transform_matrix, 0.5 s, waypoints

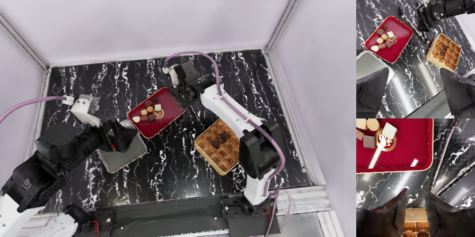R 404 -94 136, 42 28 -86, 55 -83 -1, 31. L 234 105 331, 74 -54 -40, -41 -83 37, 87. Camera -19 -45 915, 41 -3 -91, -9 -100 -1
right matrix: 0.722 0.551 0.419 0.404 0.473 -0.835 0.283 -0.094 0.506 -0.006 -0.863 0.136; gripper: 0.031
left matrix: 0.534 -0.409 0.740 0.234 0.112 -0.833 -0.542 0.105 0.838 0.372 -0.399 0.331; gripper: 0.087

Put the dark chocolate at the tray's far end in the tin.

right matrix: 0.693 0.490 0.529 0.508 0.388 -0.872 0.299 0.025 0.607 -0.002 -0.794 0.089
left matrix: 0.533 -0.410 0.740 0.234 0.113 -0.833 -0.542 0.105 0.838 0.372 -0.398 0.331
